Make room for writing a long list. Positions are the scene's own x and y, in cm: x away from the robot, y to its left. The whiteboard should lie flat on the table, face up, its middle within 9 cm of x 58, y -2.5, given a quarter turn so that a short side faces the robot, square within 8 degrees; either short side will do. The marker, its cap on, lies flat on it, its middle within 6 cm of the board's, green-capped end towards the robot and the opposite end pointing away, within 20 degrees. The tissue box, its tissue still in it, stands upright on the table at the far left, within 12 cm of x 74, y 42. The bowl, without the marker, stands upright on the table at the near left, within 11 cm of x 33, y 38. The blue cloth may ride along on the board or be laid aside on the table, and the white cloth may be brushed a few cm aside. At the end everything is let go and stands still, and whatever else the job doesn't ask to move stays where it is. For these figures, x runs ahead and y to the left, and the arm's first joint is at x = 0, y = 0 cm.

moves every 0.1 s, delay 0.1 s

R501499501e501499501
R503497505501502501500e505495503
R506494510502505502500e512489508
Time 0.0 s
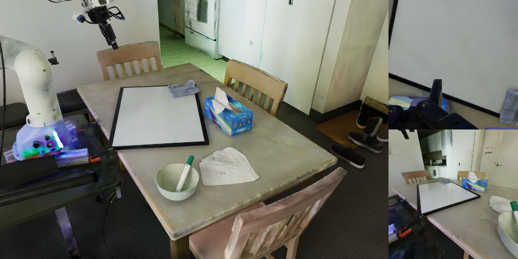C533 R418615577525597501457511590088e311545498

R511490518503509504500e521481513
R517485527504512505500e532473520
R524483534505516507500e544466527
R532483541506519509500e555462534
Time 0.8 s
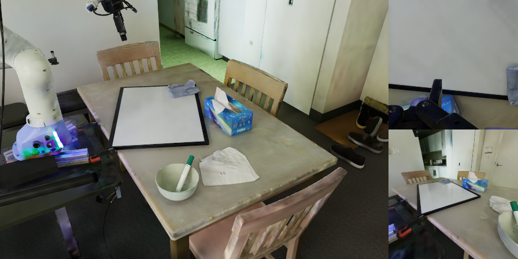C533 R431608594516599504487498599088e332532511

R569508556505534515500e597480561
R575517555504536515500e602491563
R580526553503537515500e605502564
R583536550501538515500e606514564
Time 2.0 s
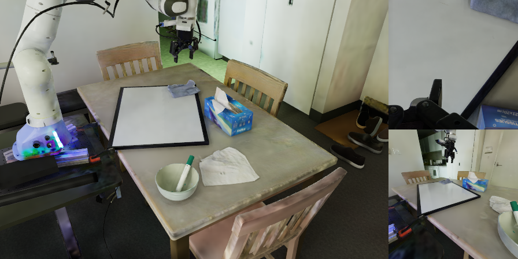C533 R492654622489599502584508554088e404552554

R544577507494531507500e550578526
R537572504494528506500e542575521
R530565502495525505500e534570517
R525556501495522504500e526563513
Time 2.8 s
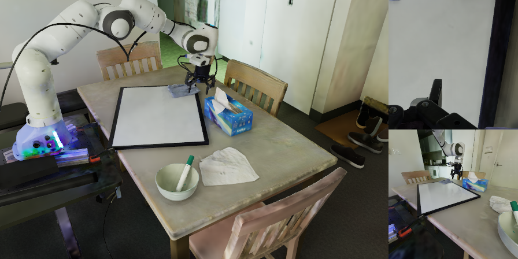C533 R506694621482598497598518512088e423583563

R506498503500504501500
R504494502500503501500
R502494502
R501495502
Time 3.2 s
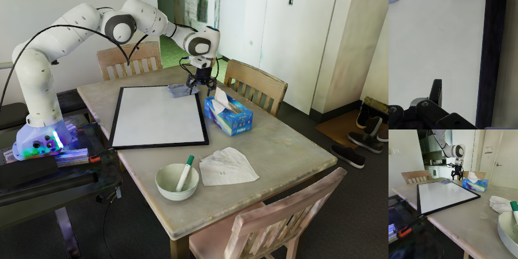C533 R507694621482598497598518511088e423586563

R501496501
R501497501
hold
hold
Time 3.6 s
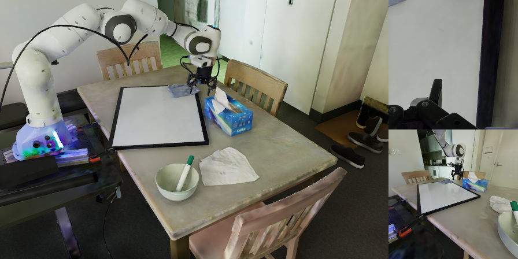C533 R507692621481598498598519509088e423587563

hold
hold
hold
hold
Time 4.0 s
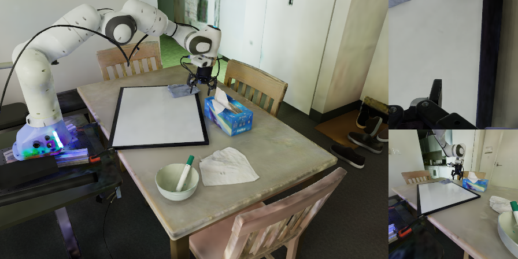C533 R507693622481598498598519509088e423587563

hold
hold
R499506499501500500483
R498512500501500500483
R498518499501500500468
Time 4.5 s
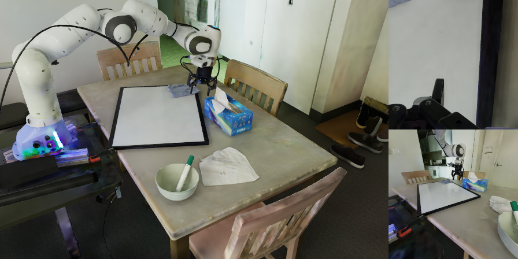C533 R507693622481598498598520509075e424588564

R498522500501500500479
R500518500501500499482
R502516501501500498478
R503513502501500498488
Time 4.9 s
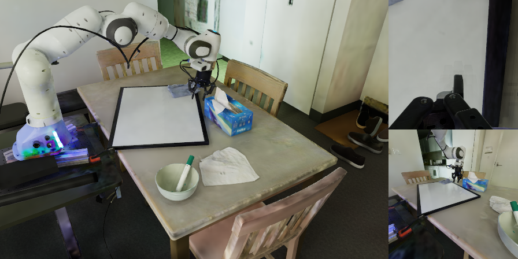C533 R505699621479598497597521509053e424590564

R503509503501500498490
R503509503
R504509503
R505510503
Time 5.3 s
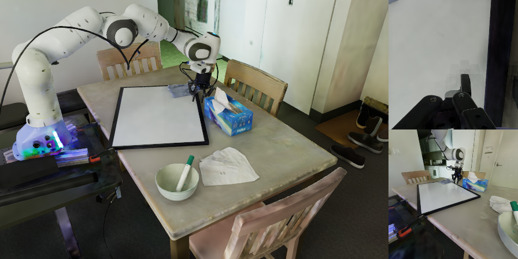C533 R505701621479598497597521509043e424591564

R505511503
R505511503
R505511503
R505509503502499498500
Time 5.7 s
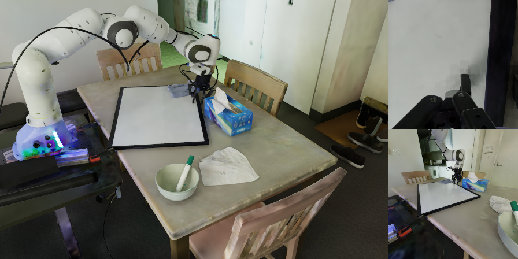C533 R505703621479598497597521508043e424592564

R505506504502499498500
R505504504502499498500
R505504503
R505504503
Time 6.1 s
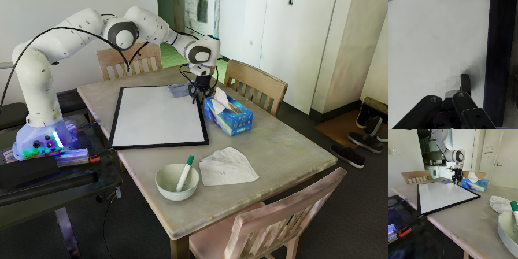C533 R505704621479598497597521508043e424593564

R504504503
R504504503
R502504502
R501504501
R500504501
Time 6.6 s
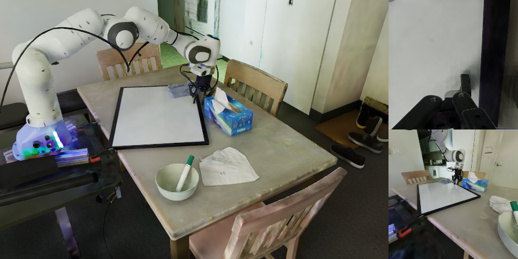C533 R506704621481598498598520509043e425593564

R500504500
R499504500
R499504500
R499504500
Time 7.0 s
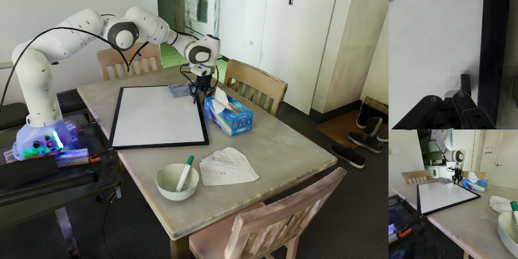C533 R506704622481598498598519510043e425593564

R499504500
R499504500
R499504500
R499503500
R499502500
R499502500500500500460
R499502500500500500460
R499500499500500500460
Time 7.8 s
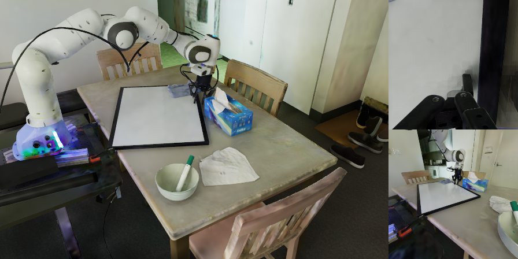C533 R506703622481598498598519510030e424593564

R497499497500500500470
R497499496499500500480
R497499496499500500480
R497499496499500500480
R497499496
R497499496
R497499496
R497499496
R496489496499500499490
R495480496
R495473496500500498490
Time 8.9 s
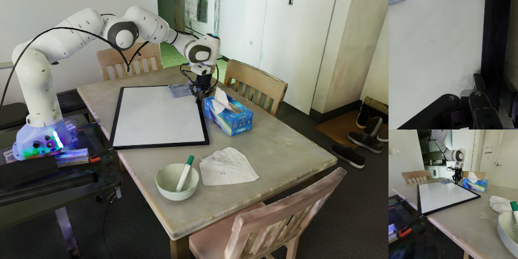C533 R507703622481598499598519510020e424591564

R495466496499500497490
R492463500499498497490
R490461505499496496490
R485465513499494496490
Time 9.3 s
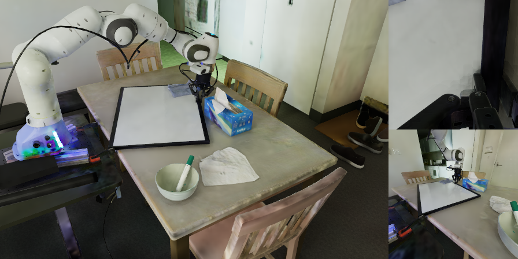C533 R506700624484599500598516511020e423589565

R481469518498492497490
R476474526498490497490
R474477531498489497490
R480477524498491497490
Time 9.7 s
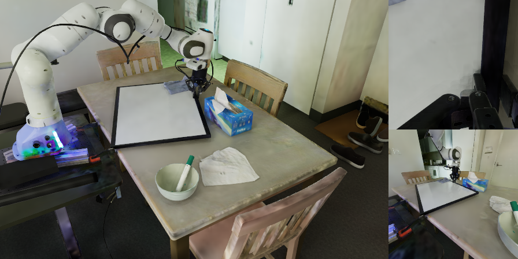C533 R501699632487599499597513518020e420586568

R480477525498492497490
R481477527499493497490
R485477521499495498490
R483477526499495498490
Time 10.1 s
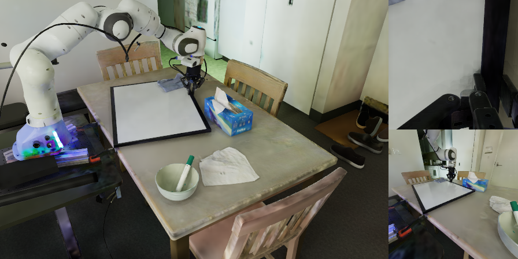C533 R494699642489599498596511526020e417586572

R482477530499495497490
R486478527499496497490
R483478531499495497490
R481478534499494497490
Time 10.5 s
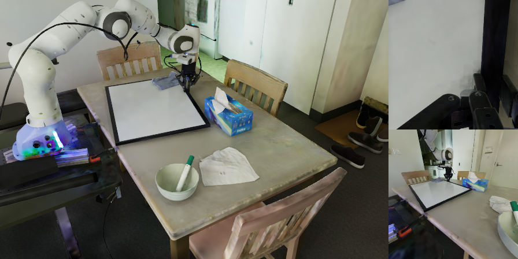C533 R488699650490599498594510532020e414586575

R483479531499495497490
R478478530499493497490
R473478527499492497490
R478478520499493497490
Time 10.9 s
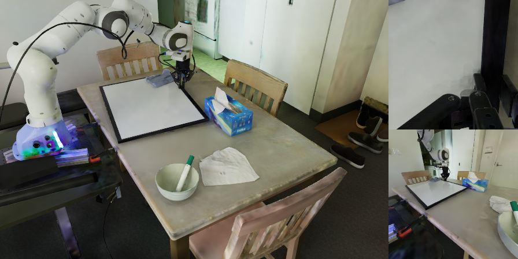C533 R481698659491600498592509539020e411586578

R474477509499491497490
R471476499500489496490
R470475485500487496490
R469472475499486496490
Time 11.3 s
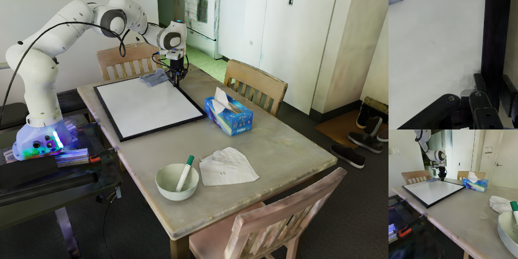C533 R473699664494600499588505546020e408583580

R475471468499486497490
R482471465498486497490
R489472468499488497490
R493473472499490497490
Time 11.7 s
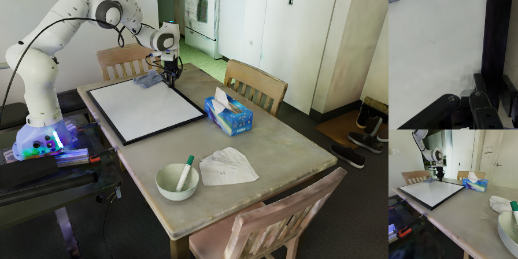C533 R468698659497600500583503556020e406574577

R496478478499493498490
R497484483499495498490
R498490487499496499490
R498495490498496499490
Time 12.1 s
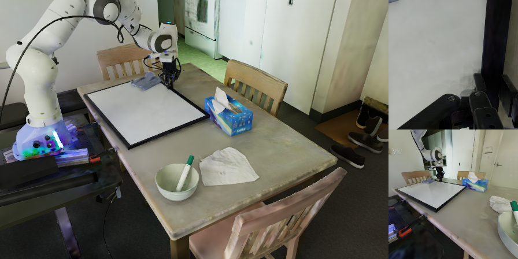C533 R467699656497600500581502558020e405572576

R500498491498497499490
R501500493499497499490
R503497495499497498523
R504492496499497498523
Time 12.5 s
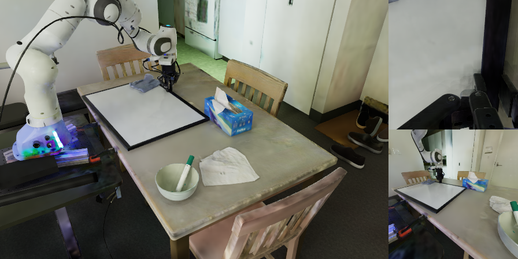C533 R466702655497600499581503559020e406573576

R503492496499498498523
R502492495499498499515
R501492494499499499505
R501492494
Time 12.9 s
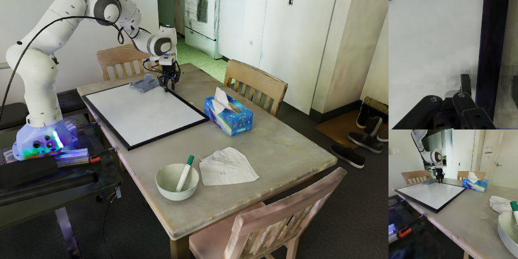C533 R467702655499600500580501560043e406572576

R500492494
R499492495
R498493496
R497494497
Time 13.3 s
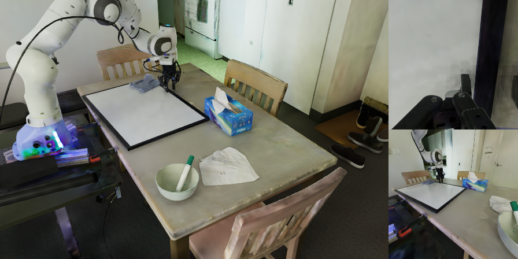C533 R467701655499600500579501561043e406572576

R497496498
R497498498
R498488499
R499476499
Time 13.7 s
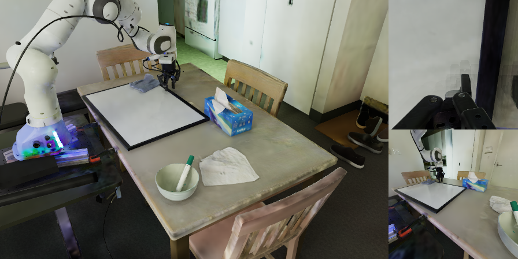C533 R467699654499600500579501561043e405569575

R500455499
R500438499
R499429498
R497428497
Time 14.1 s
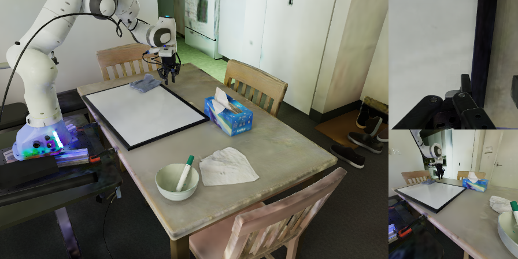C533 R468682655500600500579500561043e402562571

R496451497
R495475497
R496495498
R497506499
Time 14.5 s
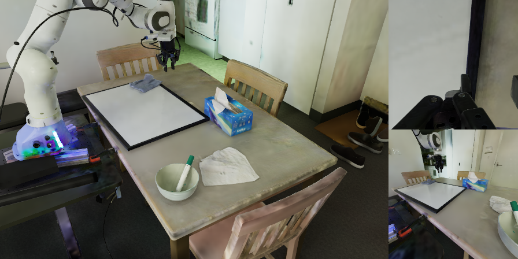C533 R467671654501600499579500561043e399557568

R498507501
R499505503
R500503505
R500503505
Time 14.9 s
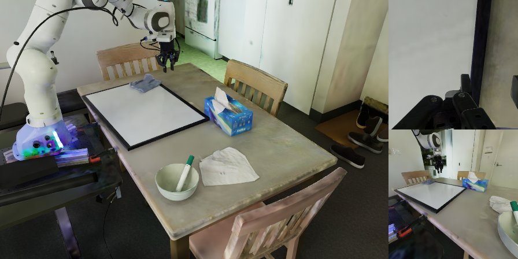C533 R466672653500600499579501561043e399556568

R501502505
R501502505
R502501504
R502500504
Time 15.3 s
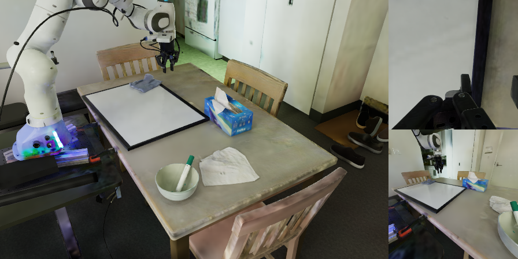C533 R466673653499600499580501560043e400557568

R502499503
R501499502
hold
hold
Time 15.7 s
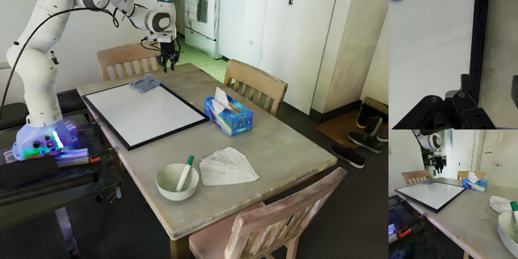C533 R467672654499600499580501560043e400557569

hold
hold
R506499488499493499500
R512498477499487499500
R519497464498482498500
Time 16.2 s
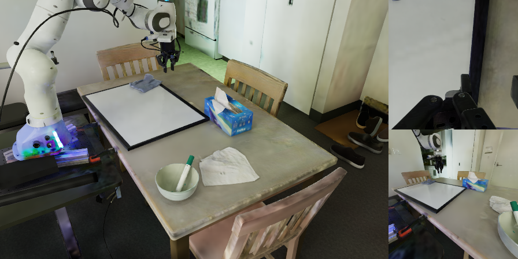C533 R468672654499600499577501564043e401557568

R524496453498479497500
R519495455498482496500
R517493454498480495500
R516492454499478495500
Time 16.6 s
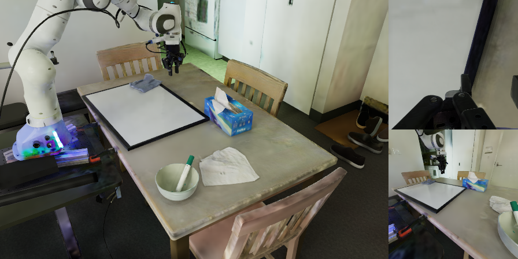C533 R475673643499600497565503576043e402556564

R511492461499481495500
R513492458500480495505
R514492456500478494505
R512493460500480495500
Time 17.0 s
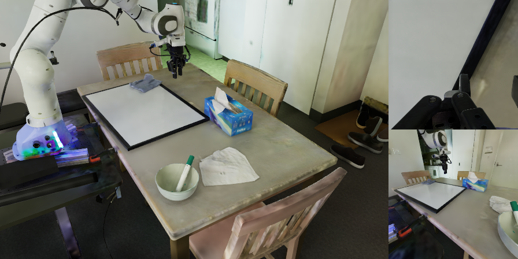C533 R481672633502600496549502587048e403553560

R513493457499480495500
R514492456499478495500
R511493462499481495500
R512493459500480494500
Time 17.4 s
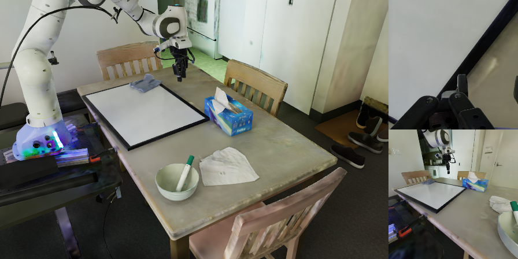C533 R488671621505600496531502595048e404550554

R513492457500478494500
R510493462500480495500
R512492458499479495500
R513492457499478494500
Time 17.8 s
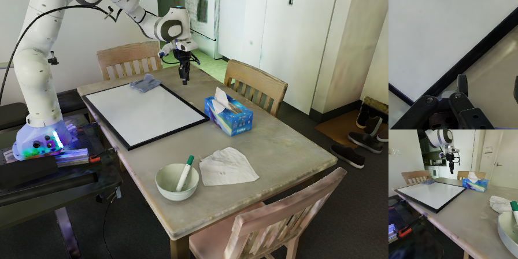C533 R492670612508600497515502599048e404548550

R510492463499480494500
R511492460499479495505
R512492458499478495505
R510492464499480495500
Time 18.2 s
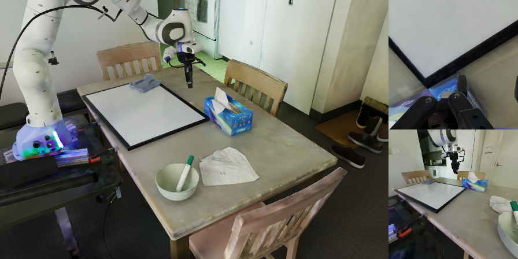C533 R499669600511599498494502600053e405546544

R512493461499480494500
R513493459499478494500
R509493464499480494500
R511492461499479494500
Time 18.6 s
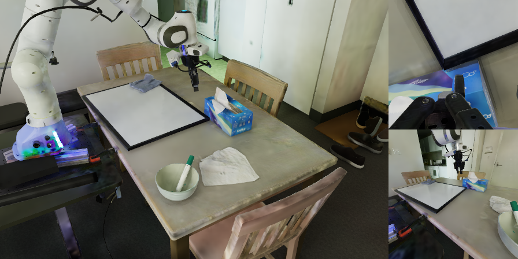C533 R504669591513599500478503598053e405546540

R512492460498478494500
R509492465498480495500
R511492463499480495500
R512492461499478494500
